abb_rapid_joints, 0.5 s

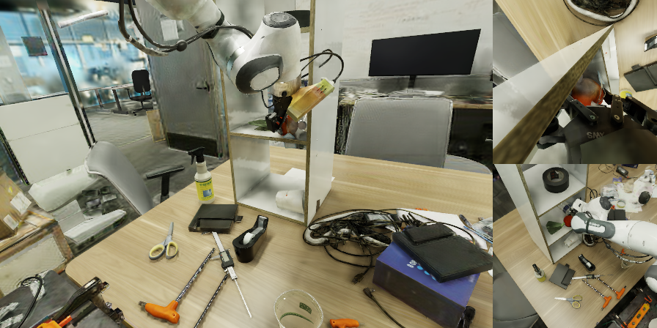R joints 1 36 -2 -93 39 158 -103, 817 -1 344, 56 20 -81, -80 40 -45, 66. Camera 118 -332 563, 74 54 -41, 56 -83 -7
MoveAbsJ [0.7,36.4,-1.6,-92.6,38.7,158.2,-102.8], vmax, fine, tool0;
g_MoveTo 66.1;

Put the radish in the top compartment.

MoveAbsJ [1.7,31.6,-2.9,-96.1,37.8,156.4,-102.1], vmax, fine, tool0;
g_MoveTo 26.2;
